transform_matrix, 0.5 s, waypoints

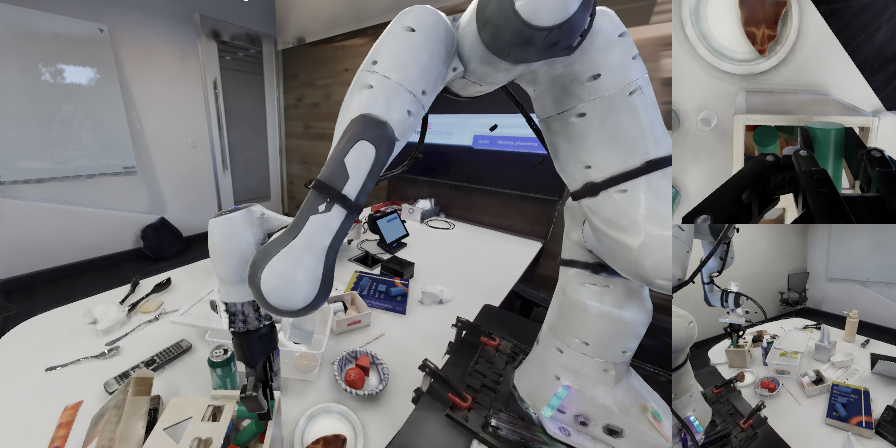R 378 376 195, -19 2 -98, -69 71 14, 28. Camera 78 553 654, 62 -71 -34, -75 -67 3
matrix: -0.698 -0.692 -0.185 0.378 -0.706 0.708 0.020 0.376 0.117 0.144 -0.983 0.195; gripper: 0.028

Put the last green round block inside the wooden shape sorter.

matrix: -0.724 -0.653 -0.222 0.374 -0.678 0.733 0.055 0.404 0.127 0.191 -0.973 0.188; gripper: 0.000
